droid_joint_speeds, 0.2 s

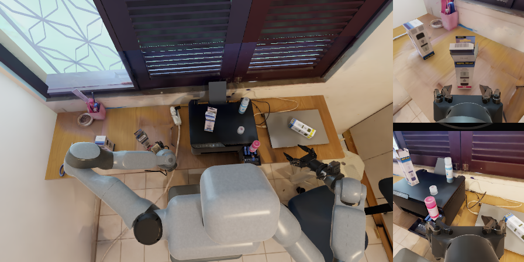R joints 41 -56 -65 124 56 -32 -52, 291 -442 272, 75 33 -58, 39 -92 -2, 89. L joints 135 45 -69 -126 -139 -44 -77, 419 291 99, 51 43 -75, 65 -76 0, 73. Camera 4 51 1284, 39 -3 -92, -8 -100 0

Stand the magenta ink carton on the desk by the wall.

[0.00, 0.00, 0.00, 0.00, 0.00, 0.00, 0.00, 0.00, 0.06, -0.01, 0.02, 0.08, 0.01, 0.02, 0.09, 0.19]
